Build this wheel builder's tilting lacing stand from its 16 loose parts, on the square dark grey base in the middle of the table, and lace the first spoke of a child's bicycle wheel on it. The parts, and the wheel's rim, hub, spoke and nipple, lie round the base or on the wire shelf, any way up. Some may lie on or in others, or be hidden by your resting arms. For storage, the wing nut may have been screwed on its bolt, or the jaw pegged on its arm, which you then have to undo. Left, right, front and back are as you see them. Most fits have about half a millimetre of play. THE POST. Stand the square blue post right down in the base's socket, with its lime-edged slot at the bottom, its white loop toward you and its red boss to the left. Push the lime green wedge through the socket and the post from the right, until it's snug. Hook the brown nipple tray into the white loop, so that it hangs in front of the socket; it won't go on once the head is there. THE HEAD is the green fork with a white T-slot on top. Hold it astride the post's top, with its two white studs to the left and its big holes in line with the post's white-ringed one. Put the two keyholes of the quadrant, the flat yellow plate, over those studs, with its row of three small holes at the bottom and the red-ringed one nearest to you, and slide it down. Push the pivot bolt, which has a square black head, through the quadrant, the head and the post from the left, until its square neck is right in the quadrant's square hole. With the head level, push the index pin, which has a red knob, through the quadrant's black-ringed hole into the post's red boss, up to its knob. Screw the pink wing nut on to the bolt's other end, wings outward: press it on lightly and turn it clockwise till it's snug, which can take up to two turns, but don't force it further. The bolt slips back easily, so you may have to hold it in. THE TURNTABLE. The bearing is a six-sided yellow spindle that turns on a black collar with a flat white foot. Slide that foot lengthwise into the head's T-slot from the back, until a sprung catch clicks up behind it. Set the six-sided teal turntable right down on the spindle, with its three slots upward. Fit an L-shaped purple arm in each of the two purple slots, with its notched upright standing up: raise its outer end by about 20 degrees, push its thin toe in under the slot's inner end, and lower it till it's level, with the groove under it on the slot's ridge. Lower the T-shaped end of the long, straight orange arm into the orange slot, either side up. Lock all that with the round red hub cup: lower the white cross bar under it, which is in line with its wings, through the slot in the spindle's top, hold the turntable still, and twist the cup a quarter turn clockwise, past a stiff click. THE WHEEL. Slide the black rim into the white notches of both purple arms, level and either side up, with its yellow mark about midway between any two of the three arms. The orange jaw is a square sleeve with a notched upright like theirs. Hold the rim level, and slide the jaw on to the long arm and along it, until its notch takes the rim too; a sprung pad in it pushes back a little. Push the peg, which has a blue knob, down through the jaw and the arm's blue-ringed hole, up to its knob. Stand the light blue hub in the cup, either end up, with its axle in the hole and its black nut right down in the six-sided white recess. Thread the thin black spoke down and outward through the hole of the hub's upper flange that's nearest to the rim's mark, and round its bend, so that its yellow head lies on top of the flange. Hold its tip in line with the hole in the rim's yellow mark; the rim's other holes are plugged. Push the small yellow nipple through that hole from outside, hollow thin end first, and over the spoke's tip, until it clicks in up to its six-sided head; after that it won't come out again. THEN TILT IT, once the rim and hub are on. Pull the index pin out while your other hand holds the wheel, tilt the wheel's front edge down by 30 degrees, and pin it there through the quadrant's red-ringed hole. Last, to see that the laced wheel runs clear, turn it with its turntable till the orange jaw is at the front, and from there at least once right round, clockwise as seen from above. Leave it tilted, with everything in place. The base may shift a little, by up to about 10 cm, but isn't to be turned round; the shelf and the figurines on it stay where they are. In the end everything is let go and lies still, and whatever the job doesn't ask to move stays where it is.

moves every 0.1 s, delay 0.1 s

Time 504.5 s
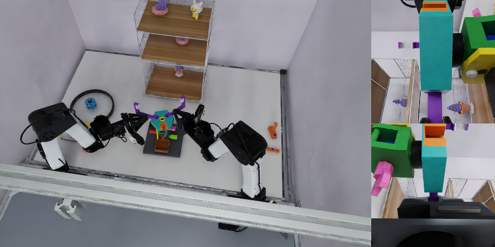C557 R488757434436499576498400497012 L460758426590498543502600502012

L503512494496505503490
L503512494496504504490
L503511494497504504490
L502506497499502502490
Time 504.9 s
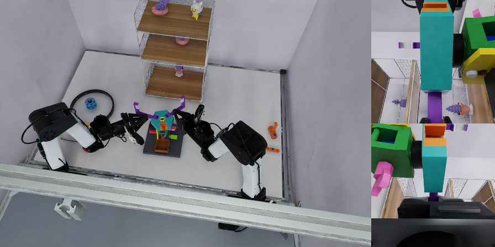C557 R488757434436499576498400497012 L460758426590497543502600501012

L501501500500500501490
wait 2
L501502500
L501502500
hold
L501502500
L501502500
L501502500
L501502500
L500501501499501503490
R500499500500500500518 L500500502
R500498500501500500518 L500499502500500502490
R512496492503501498516
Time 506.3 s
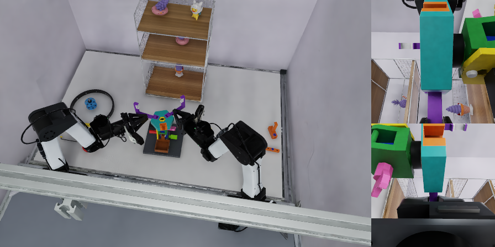C557 R488757434435498576501400499020 L460758426591498542502600501012

R526494484506504493500
R529496483507504492500 L500499502
R537492485509507489500 L500499502
R541490492511510486500 L500499502
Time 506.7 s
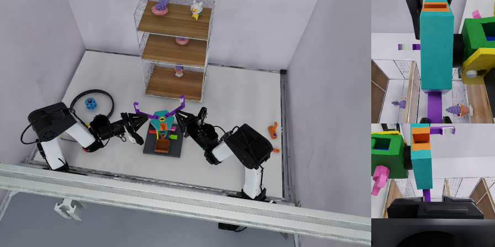C557 R492752429435494575505400497028 L460758426591498542502600501012

R545495495511512483500 L500499503
R549495496512514481500 L500500502
R550500498511516478500 L500500502
R549508499508516477500
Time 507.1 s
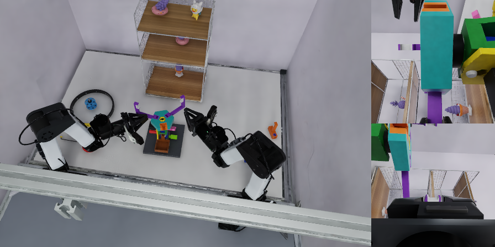C557 R503744426440487579502401485028 L460758426591499542501600500012

R545517505506517471500 L499499505501497500490
R541526511504516467500 L497499508501495500490
R534539518500515462506 L494499507500487500490
R530547522498514459506 L491499505500479499490
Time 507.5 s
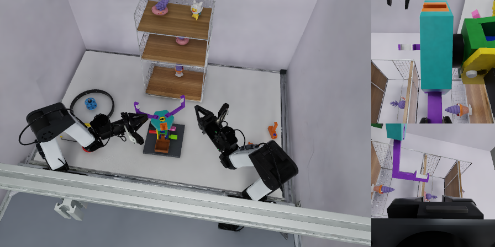C557 R512740427447486583489403477029 L460758426591499542501600500012

R526549522496512458500 L489499502500473499490
R524544523496510458500 L485500500500469499490
R524539524497508459500 L485500500500469499490
R525539523496506458500 L485501499500469499490
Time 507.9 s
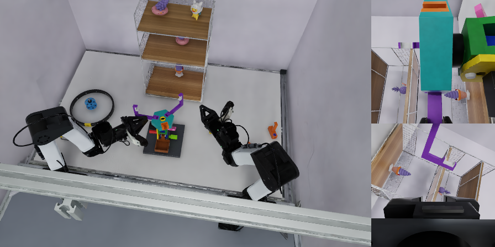C557 R518747433453501588462409481033 L460758424582499557501600500012

R526541521495505458500 L486501498500470500490
R526544519493504458500 L486501498500470500490
R527545517492502458500 L488502498500470500490
R528545516491501458500 L489502498500470500490
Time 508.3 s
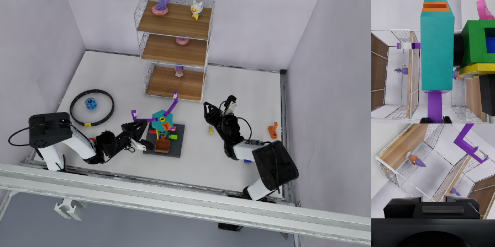C557 R524752439460513591439422484033 L460758420568500573500600501012

R530544514491500458500 L489503497500470499490
R531543512490498458500 L490503496500470500490
R533543508489497459500 L493502494500472499490
R534542506488496459500 L497502492500475499490
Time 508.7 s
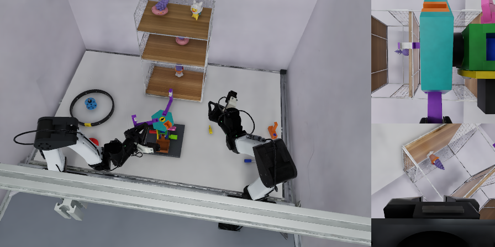C557 R531758445467529590418444488033 L461758416548499588500600501012

R534542504487494460500 L498501494500483499490
R535543502486493461500 L500501496500491499490
R536542499485492461500 L499501499500496499490
R537542496484491462500 L499501500500497498490
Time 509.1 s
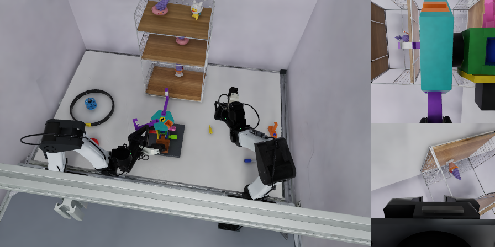C557 R538762448473541587408463489033 L462758414539499592499600501012

R537540493483489463500 L499501500500497498490
R538539491483487464500 L499501500500497498490
R538538487482486465500 L499501500500498498490
R538537484480484466500
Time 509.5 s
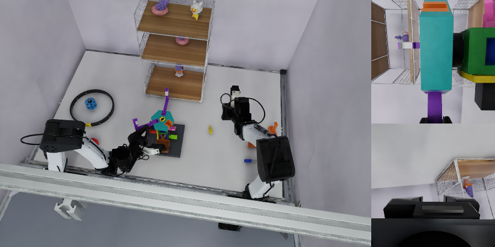C557 R547767449481554582402486486033 L462758414538499592499600501012

R537536481479483467500
R537534479479482469500
R537534475478480470500
R536534471476479472500
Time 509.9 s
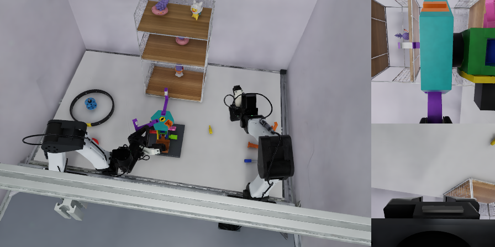C557 R557771448487566574403507477033 L462758414537498593501600501012

R535531468476477474500
R534529465475476476500
R533527461474474478500
R532526458474473480500
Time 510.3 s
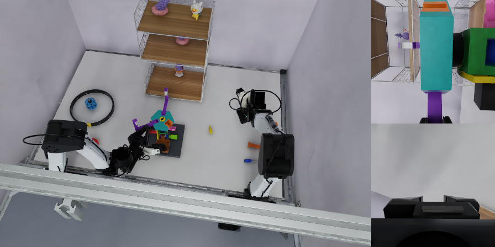C557 R568774444492579561411522460033 L462758414537498593501600502012

R529523455473472482500
R527522451473471485500
R524518449473469488500
R523516446473469490500
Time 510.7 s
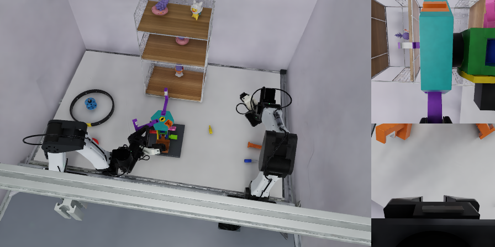C557 R576774438494587549421526444033 L462758414537498593501600502012

R520513443473468493500
R517510441473467496500
R514506439473466499500
R512503438474465502500
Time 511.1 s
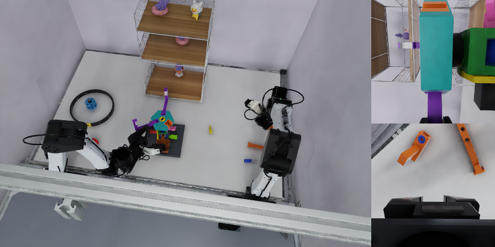C557 R585773430493594534436522426033 L462758414537498593501600502012

R509501442478466504500
R508500447481467505500
R501519458486468507500
R495534467489470507500
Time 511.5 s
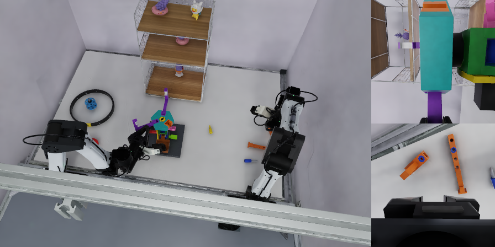C557 R592770420488597521456514411033 L462758414537498593501600502012

R490539473490475508500
R486542473490480508500
R487537476492484507500
R488534476492487506500
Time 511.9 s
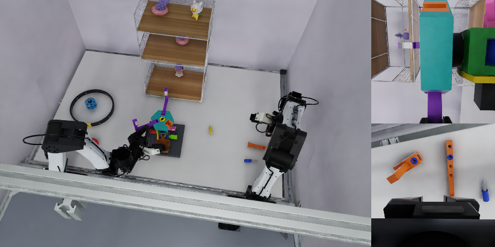C557 R590778418482597516469510406033 L462758414537498593501600502012

R488531476492489505500
R489528477492490505500
R488526477491490505500
R488524477491490505500
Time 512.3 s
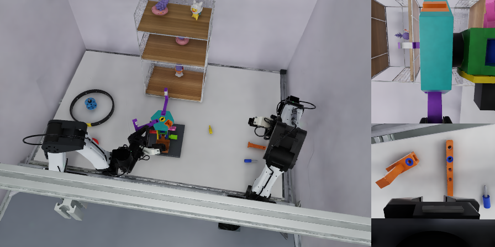C557 R590783418481597516470510405033 L462758414537498593501600502012

R487524476491490505500
R487523475491490506500
R487523474491490506500
R487520475490490506500
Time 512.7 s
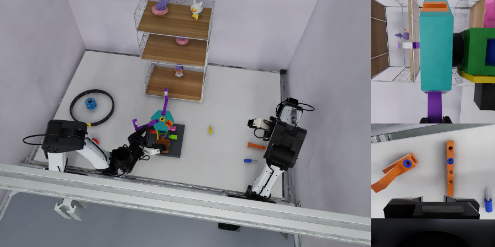C557 R590786418480597516471510405033 L462758414537498593501600502012

R487518475490491505500
R488515475491491505500
R489514475491491505500
R489514474491491505500
